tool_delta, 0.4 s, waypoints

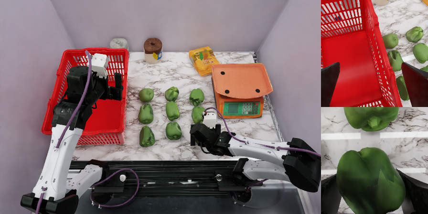R 202 917 345, -2 75 66, 100 0 3, 84. L -201 621 449, 19 44 88, 98 0 -21, 104. Camera 959, 0 87 49, 100 0 0

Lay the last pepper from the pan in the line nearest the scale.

R504500500501502501459 L500499500500500500500
